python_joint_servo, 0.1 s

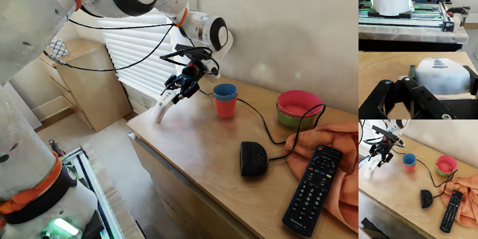R joints 15 62 -1 -68 11 60 8, 413 161 70, -95 -7 -31, -7 100 -1, 66. Camera 136 -391 441, 38 70 -61, 79 -58 -18
arm.servo_j([0.261, 1.078, -0.016, -1.186, 0.199, 1.043, 0.145])
arm.gripper.move(0.066)

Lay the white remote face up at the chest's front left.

arm.servo_j([0.279, 1.033, -0.023, -1.280, 0.160, 1.214, 0.102])
arm.gripper.move(0.026)
